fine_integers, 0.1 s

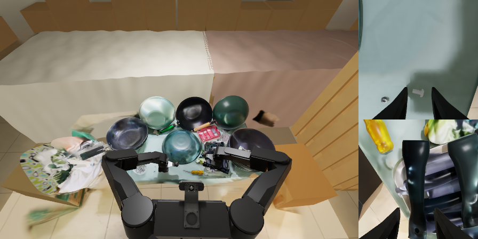R 387 -196 90, 0 0 -100, 95 -32 0, 42. L 376 165 14, 0 -1 -100, -100 -2 0, 29. Camera -107 37 1171, 64 2 -77, 2 -100 -1
38732,-19580,9018,-25538,-18275,-80,4205,37569,16517,1395,22361,-21980,83,2930

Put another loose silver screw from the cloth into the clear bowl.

38727,-19577,9021,-25536,-18277,-80,4237,37580,16524,1394,22362,-21990,86,0
